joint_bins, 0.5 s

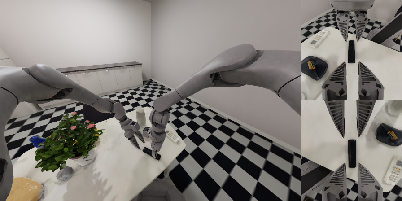R joints 57 -10 -132 -107 134 -43 -26, 348 -13 58, 0 0 -100, 88 -48 0, 47. L joints -54 33 154 -84 -50 -24 -41, 408 99 52, -25 -47 -85, -88 47 0, 49. Base. Camera 48 24 678, 84 0 -54, 0 -100 0

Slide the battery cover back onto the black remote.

130 127 129 127 129 127 128 102 126 129 128 127 127 127 127 107 128 128 128
